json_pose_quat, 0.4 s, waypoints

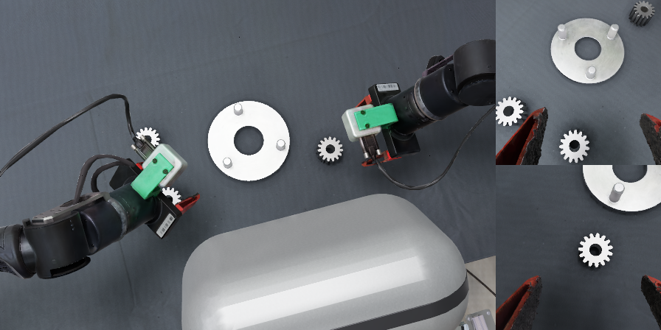R 313 -183 100, -2 53 -85, 100 0 -2, 66. L 316 108 138, 28 -59 -75, -87 -50 6, 67. Camera 156 44 1018, 18 -5 -98, -26 -96 0
{"right": {"position": [0.313, -0.183, 0.100], "rotation": [0.203, -0.683, -0.677, -0.186], "gripper": 0.066}, "left": {"position": [0.316, 0.108, 0.138], "rotation": [0.201, 0.816, -0.460, 0.288], "gripper": 0.067}}

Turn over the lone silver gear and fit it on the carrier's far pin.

{"right": {"position": [0.326, -0.161, 0.064], "rotation": [0.219, -0.647, -0.701, -0.205]}, "left": {"position": [0.338, 0.075, 0.128], "rotation": [0.229, 0.755, -0.517, 0.333], "gripper": 0.066}}
